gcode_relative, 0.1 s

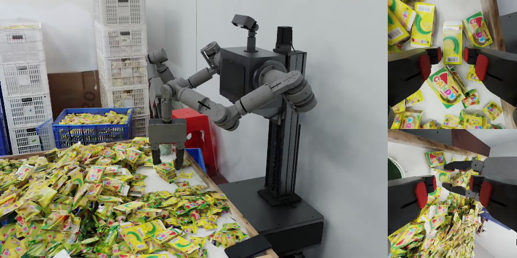R 396 -159 168, 3 69 -72, 5 72 69, 106. L 404 -64 24, -9 -30 -95, -95 32 -1, 76. Camera 903 1675 883, -32 -88 -34, -94 34 0

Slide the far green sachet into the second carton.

T1 G91 G1 X0.0 Y0.0 Z0.0 A0.0 B0.0 C0.0 S105.7
T2 G91 G1 X0.2 Y1.0 Z-1.5 A0.0 B0.0 C0.0 S67.1
